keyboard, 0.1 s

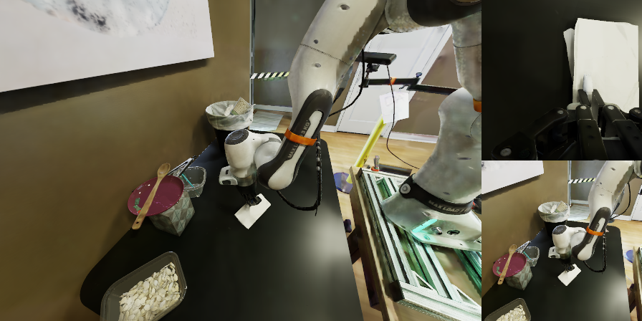R 23 542 413, 12 99 10, 65 0 -76, 9. Camera 570, -2 60 80, 100 3 0

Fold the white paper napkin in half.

> r2 z31
